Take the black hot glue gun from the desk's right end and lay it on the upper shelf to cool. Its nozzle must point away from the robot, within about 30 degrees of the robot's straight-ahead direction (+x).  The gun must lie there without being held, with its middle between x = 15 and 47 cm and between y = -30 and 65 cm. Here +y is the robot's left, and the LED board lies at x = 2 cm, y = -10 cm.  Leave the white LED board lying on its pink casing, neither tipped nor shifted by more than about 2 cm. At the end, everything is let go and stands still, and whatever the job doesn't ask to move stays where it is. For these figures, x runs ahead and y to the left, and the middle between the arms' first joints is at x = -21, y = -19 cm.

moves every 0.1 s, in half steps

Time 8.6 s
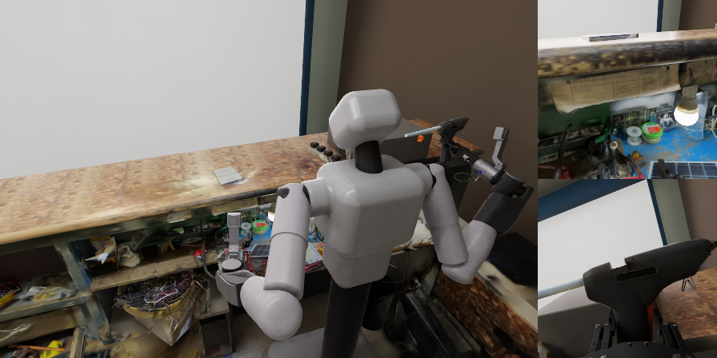C530 R666617533459478589584529546047e646681433 L470694483495526596600501505071e505636357

R416398522533476517490
R412398523533472517490
R405400526530468516490
R401402528528466515490e518506586
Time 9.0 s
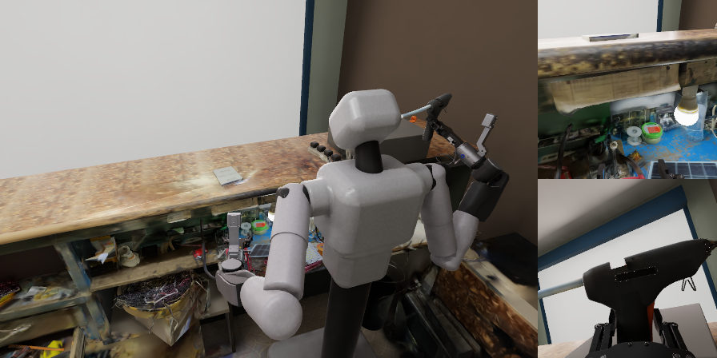C530 R648597539447455572569526567047e647686451 L470694483495526596600501505071e505636357

R397406529523464514490e523496582
R394414532519464514490
R392416531513464512490
R392416531508464510490
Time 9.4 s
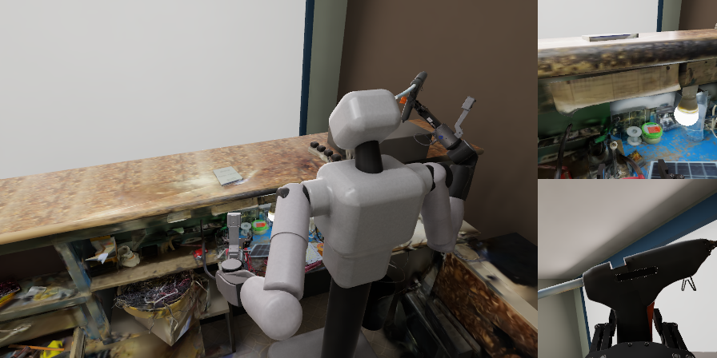C530 R627580546437442552548524584047e651683469 L470694483495526596600501505071e505636357

R388424533503466503490
R382430533498468496490
R377440533498470484490
R375448532500472474490
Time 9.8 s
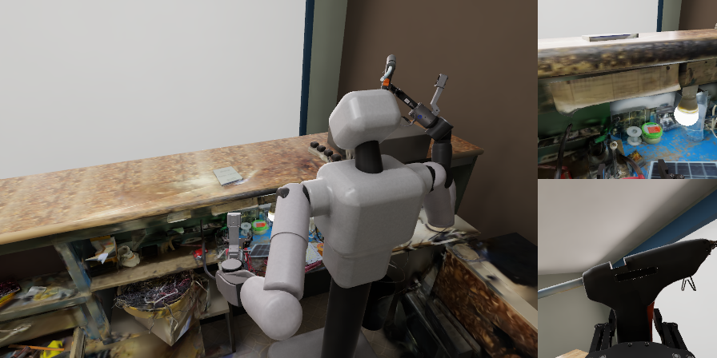C530 R606568552426445539531524592047e657675487 L470694483495526596600501505071e505636357

R381460532501478465490
R387470529503482460490
R397482527507484458490
R402490525509488458490
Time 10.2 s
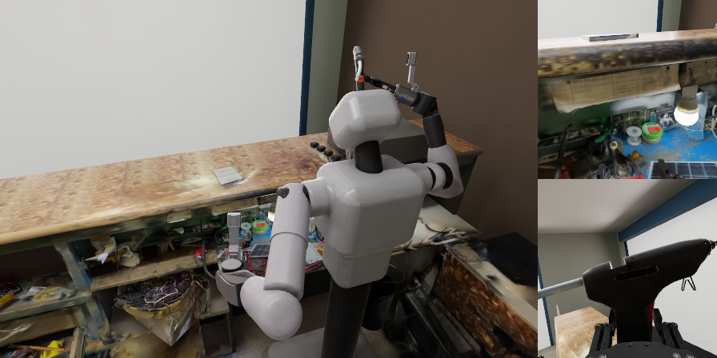C530 R579564559407471525521515597047e665650506 L470694483495526596600501505071e505636357

R408500523508492456490
R410504518509492458490e479398558
R414514516507492458490e471408551
R415526515506492456490
